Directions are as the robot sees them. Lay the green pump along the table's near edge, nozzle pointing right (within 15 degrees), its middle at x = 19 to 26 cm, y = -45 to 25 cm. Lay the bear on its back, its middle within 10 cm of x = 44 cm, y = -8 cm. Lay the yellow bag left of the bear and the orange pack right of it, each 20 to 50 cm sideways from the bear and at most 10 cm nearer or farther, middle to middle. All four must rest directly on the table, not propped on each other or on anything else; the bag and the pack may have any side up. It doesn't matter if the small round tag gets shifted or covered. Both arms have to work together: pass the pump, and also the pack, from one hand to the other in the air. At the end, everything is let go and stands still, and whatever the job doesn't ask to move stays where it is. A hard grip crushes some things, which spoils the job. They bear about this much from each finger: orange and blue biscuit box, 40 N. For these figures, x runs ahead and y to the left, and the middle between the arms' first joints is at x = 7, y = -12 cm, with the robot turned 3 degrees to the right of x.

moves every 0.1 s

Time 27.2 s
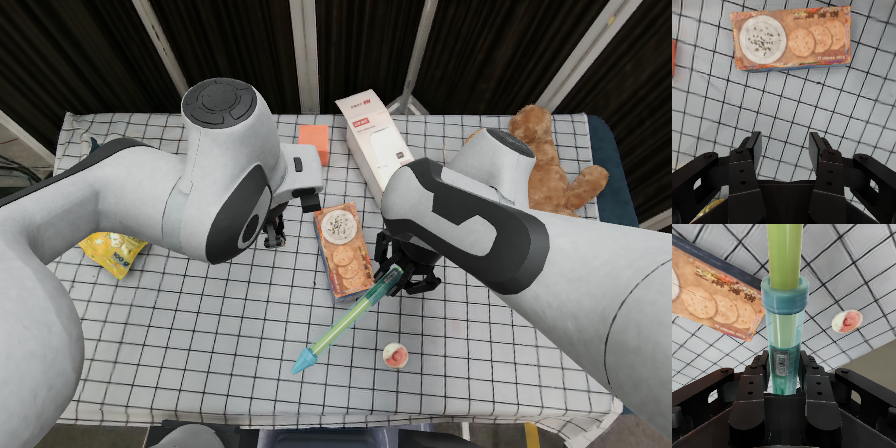C568 R529679290467587464574500432024e563547221 L480661315503600503520503402042e442545212

R516508483499459500490 L472507548497496503500
R514508483498459500490 L483513545497496503500
R512509482498459500490 L494517542498497503500
R510509481498459499490 L507520530498498503500
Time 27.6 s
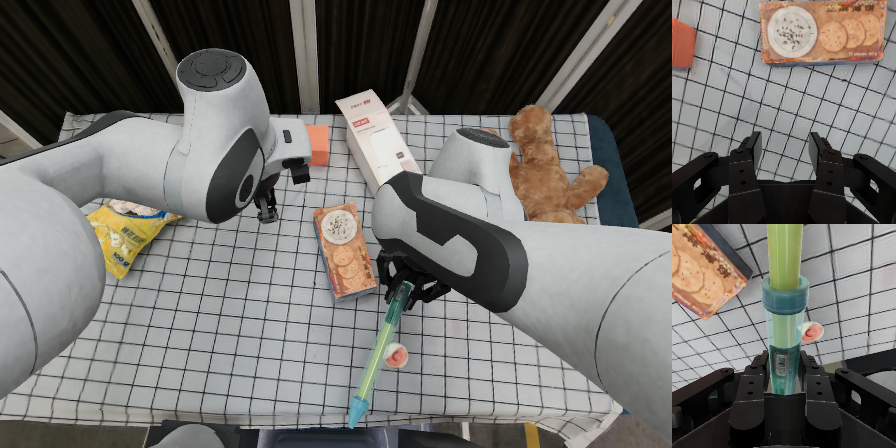C568 R535680282484587454595501468024e562547222 L477665326503600502523501403042e445546223

R510510481498459499490 L515520520498498503500
R510510479498459499490 L521518509499498503500
R510511477499459499490 L524515503500497503500
R511512475499459499490 L524513499500497503500
